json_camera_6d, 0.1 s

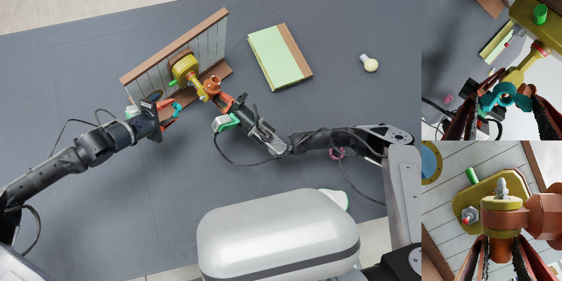R 12 -132 922, -76 -64 8, 33 -50 -80, 18. L -96 -78 873, 66 -42 62, -8 -86 -51, 43. Camera 1029, 0 -27 -96
{"right": {"position": [0.012, -0.132, 0.922], "rotation": [-0.556, 0.583, -0.592, 0.330, -0.498, -0.802], "gripper": 0.018}, "left": {"position": [-0.096, -0.078, 0.873], "rotation": [-0.750, -0.286, 0.597, -0.075, -0.859, -0.507], "gripper": 0.043}}

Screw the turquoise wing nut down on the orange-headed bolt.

{"right": {"position": [0.012, -0.132, 0.922], "rotation": [-0.557, 0.583, -0.591, 0.330, -0.498, -0.802], "gripper": 0.000}, "left": {"position": [-0.055, -0.088, 0.870], "rotation": [-0.680, -0.190, 0.708, -0.190, -0.887, -0.421], "gripper": 0.022}}
